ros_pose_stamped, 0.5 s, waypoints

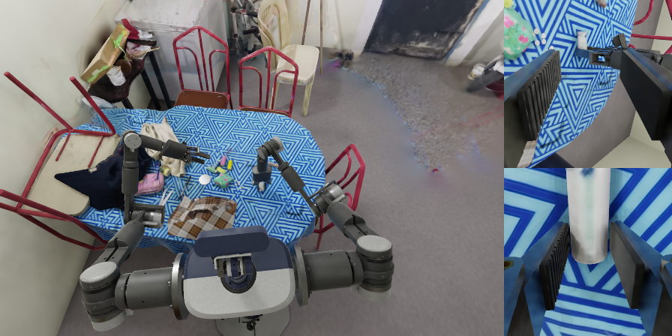R 496 -120 22, -1 0 -100, 0 -100 0, 30. L 560 139 249, 0 -77 -64, 1 -64 77, 42. Camera -100 -40 1322, 48 -3 -88, -9 -100 -2
right_pose: {position: {x: 0.4957, y: -0.1199, z: 0.0218}, orientation: {x: -1.000, y: -0.001, z: 0.005, w: 0.001}}
right_gripper: {position: 0.0299}
left_pose: {position: {x: 0.5600, y: 0.1387, z: 0.2495}, orientation: {x: 0.905, y: 0.002, z: -0.004, w: 0.426}}
left_gripper: {position: 0.0422}

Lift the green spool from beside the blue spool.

right_pose: {position: {x: 0.4970, y: -0.1199, z: 0.0234}, orientation: {x: -1.000, y: -0.001, z: 0.005, w: 0.001}}
right_gripper: {position: 0.0439}
left_gripper: {position: 0.0445}
